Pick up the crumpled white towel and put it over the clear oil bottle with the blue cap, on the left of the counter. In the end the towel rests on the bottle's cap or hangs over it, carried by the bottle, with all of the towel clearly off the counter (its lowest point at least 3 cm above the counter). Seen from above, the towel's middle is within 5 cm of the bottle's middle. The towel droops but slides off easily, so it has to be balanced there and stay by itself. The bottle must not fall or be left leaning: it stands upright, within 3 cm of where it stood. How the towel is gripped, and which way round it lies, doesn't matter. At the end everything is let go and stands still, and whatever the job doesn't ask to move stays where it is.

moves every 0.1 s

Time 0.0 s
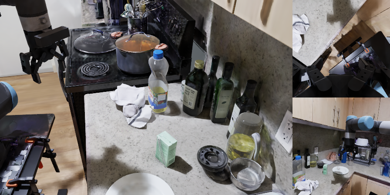C537 R421605413501600499442500419085

R510506507500501500500
R520512514500503500500
R534521525500505500500
R540526530500506501500
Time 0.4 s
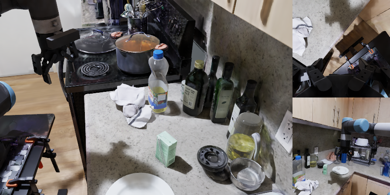C537 R428608417502600499439500421085

R545529534500506501500
R545529533500506501500
R545529533500506500500
R544529533501507501500
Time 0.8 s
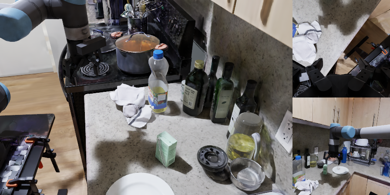C537 R444619429501600499433500426085

R544529533501507501500
R545529533500507501500
R544531533500506500500
R543532533500506500500
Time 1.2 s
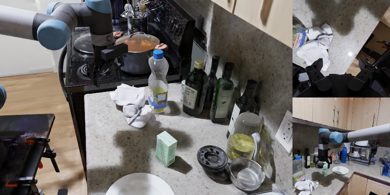C537 R462630443501600500426500432085

R540537532500506501500
R538540531500506501500
R529540525500506501500
R522537520500505500500
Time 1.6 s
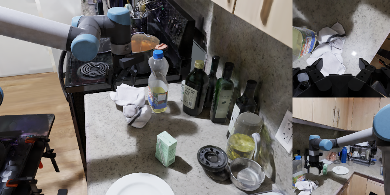C537 R475643453500600500421500438085

R513528513500504501500
R509522509
R504512504
R501506502
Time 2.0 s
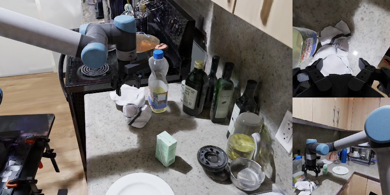C537 R478650456500600500420500440085

R499502501
R499502501
R499502501
R499502501
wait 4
R499505500504500495500
R499510499507500491500
R498515498511500484500
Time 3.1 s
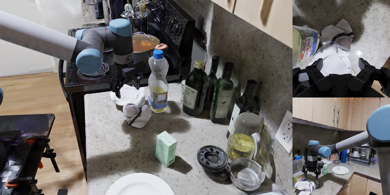C537 R478653456507600506420509440085

R499517497513500482500
R498517497514500480500
R499516497514500481500
R499514497513501482500
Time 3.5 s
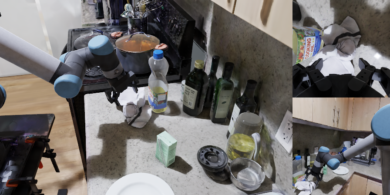C537 R477659456527594520425534444085

R500513496512501483500
R502515498507500490500
R503519500503500496500
R504518501
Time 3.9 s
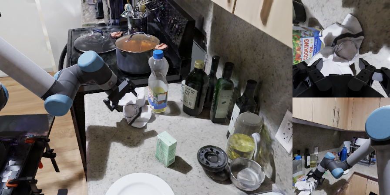C537 R478665456540587530430550448085

R503515501
R502511501
R502510501
R501509500
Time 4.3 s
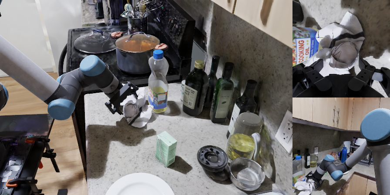C537 R479669457540586530431550449085

R501509500
R500507500
R499505500
R498503499
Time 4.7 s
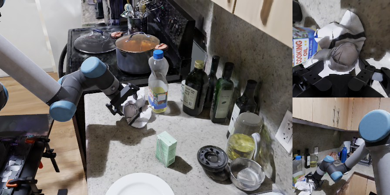C537 R480671457541586530431551449085

R498502499
R498502499
R498502499
R499502499
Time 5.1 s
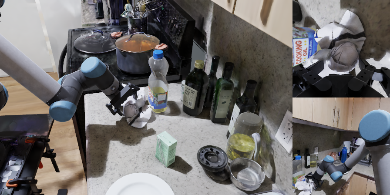C537 R480671457540586530431551449085

R499502499
R498502499
R498502499
R498502499
R499502499
R499502499
R499502499
R498502499
R498502499
R499501499
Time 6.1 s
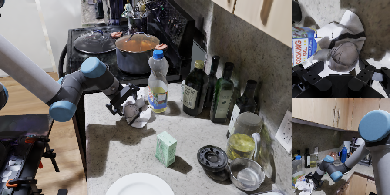C537 R480671457540586530431551449085

R499501499
R499501499
R499501499
R499501499
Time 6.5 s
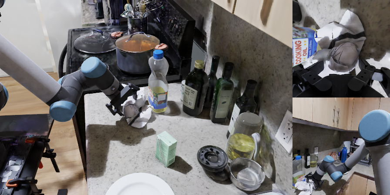C537 R480671457540586530431550449085

R499501499
R499501499
R499501499
R498501499499500500493
R498501499499500500493
R498501500499500500486
R498502500500500501492
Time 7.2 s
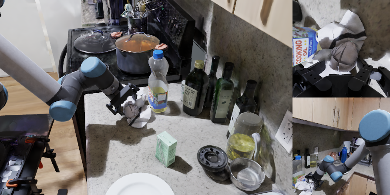C537 R480671457541586530431551448075

R498502500500500501486
R498503499500500501492
R498502499500500501486
R497503499500500501490
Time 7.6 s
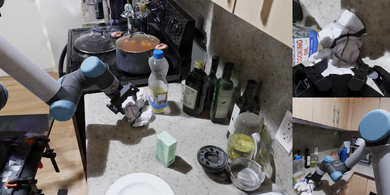C537 R480670457541586530431551449066

R497503499499500501481
R497504499499500501482
R497504499499500501460
R496505499500500501460
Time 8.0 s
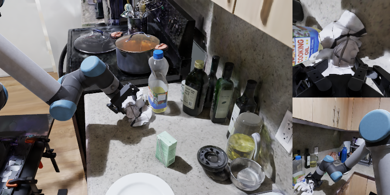C537 R480670457541586530431551448064

R496505499500500502460
R496505499
R496505499
R496505499
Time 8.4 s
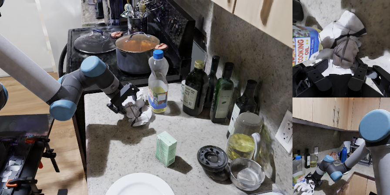C537 R480670457541586530431551448064

R496505499
R496505499
R496505499
R496505499
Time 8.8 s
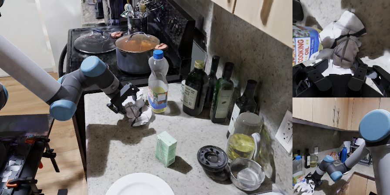C537 R480670457541586530431551448064

R496505499
R496505499
R496505499
R496505499
R496505499
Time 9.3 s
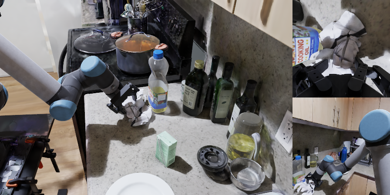C537 R480670457541586530431551448063

R496505499
R496505499
R496505499
R496505499
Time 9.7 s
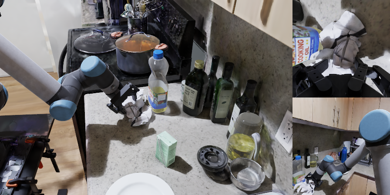C537 R480670457541586530431551448063

R496505499
R496505499
R496505499
R496505499
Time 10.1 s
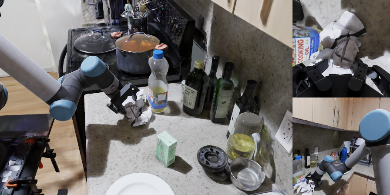C537 R480670457541586530431551448063

R496505499
R496505499
R496505499
R496505499
R496505499
R496505499
R496505499
R496505499
R496505499
R496505499
R496503499
R496502499
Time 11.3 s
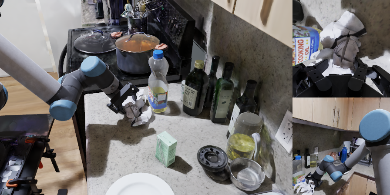C537 R480670458541586530431551448063

R496501499
R497500499
R497498499
R497496498
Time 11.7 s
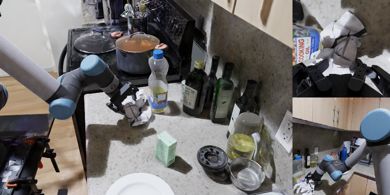C537 R479669458540586530431550448061

R496493498
R496491498499500500460
R496487497499501500460
R495484496500501500460
